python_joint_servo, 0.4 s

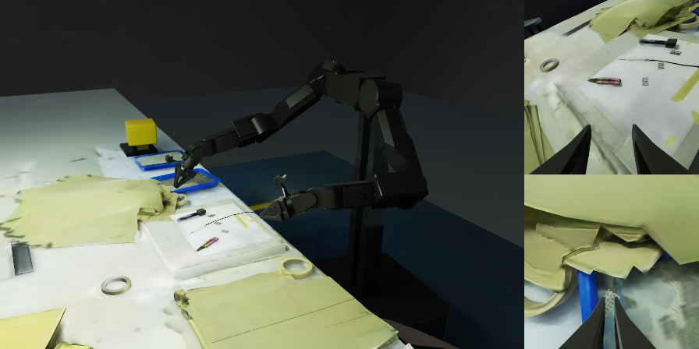R joints -49 21 37 -38 -40 4 44, 657 -299 49, 56 7 -83, 12 -99 0, 9. L joints 10 -46 -12 87 33 -30 -18, 485 314 149, 77 -48 -42, -60 -78 -20, 40. Camera 1006 1677 819, -33 -88 -34, -94 35 0
right.servo_j([-0.851, 0.368, 0.640, -0.664, -0.698, 0.071, 0.767])
right.gripper.move(0.009)
left.servo_j([0.183, -0.801, -0.211, 1.519, 0.581, -0.527, -0.319])
left.gripper.move(0.040)

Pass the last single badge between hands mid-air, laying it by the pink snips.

right.servo_j([-0.873, 0.345, 0.652, -0.558, -0.690, 0.107, 0.717])
right.gripper.move(0.008)
left.gripper.move(0.041)
